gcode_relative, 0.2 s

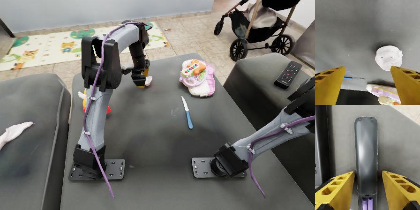R 209 -586 173, 24 -24 -94, -71 -71 0, 56. L 407 68 77, -17 -15 -97, 98 -11 -16, 93. Camera -102 14 570, 58 -2 -81, -2 -100 1

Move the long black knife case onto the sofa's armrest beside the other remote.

T1 G91 G1 X-0.5 Y0.1 Z12.9 A0.1 B-0.1 C-0.3 S55.9
T2 G91 G1 X10.1 Y-1.4 Z9.9 A0.0 B-2.9 C-0.5 S93.0
